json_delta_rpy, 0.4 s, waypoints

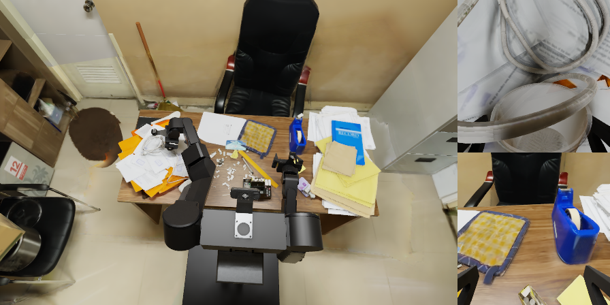R 445 -229 167, 93 0 -36, -1 -100 -3, 99. L 510 395 120, -4 33 -94, 99 16 1, 88. Camera -159 48 1349, 46 1 -89, 6 -100 2

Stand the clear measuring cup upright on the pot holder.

{"left": {"position": {"x": 7.1, "y": -5.0, "z": -14.7}, "rotation": {"roll": -5.4, "pitch": 4.4, "yaw": 0.9}}}
